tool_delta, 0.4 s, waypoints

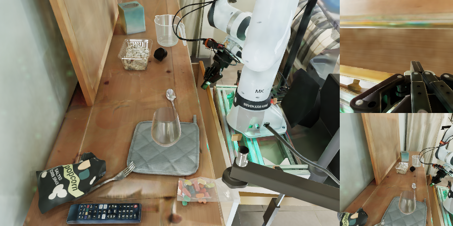R 150 661 917, -56 72 -42, -27 33 91, 0. Camera 610, 0 67 75, 100 0 0

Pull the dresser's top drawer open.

R518496480501494498500
